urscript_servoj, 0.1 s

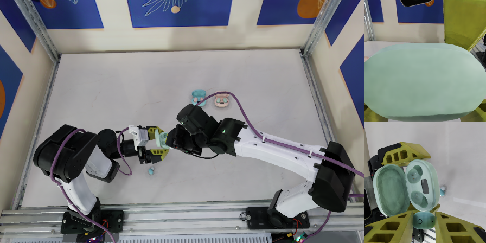R joints 58 83 65 -31 -5 69, 202 34 176, 27 60 -75, -7 -77 -63, 20. L joints -20 101 13 88 60 1, 226 63 132, 16 -99 -1, -99 -16 1, 58. Camera -179 -1 959, 51 0 -86, -2 -100 -2
servoj([1.0055, 1.4417, 1.1287, -0.5483, -0.0874, 1.2085]) # right
rq_move(201) # right
servoj([-0.3557, 1.7650, 0.2250, 1.5307, 1.0519, 0.0143]) # left
rq_move(96) # left

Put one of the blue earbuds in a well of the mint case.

servoj([1.0057, 1.4440, 1.1449, -0.4954, -0.0247, 1.2343]) # right
rq_move(207) # right
rq_move(120) # left
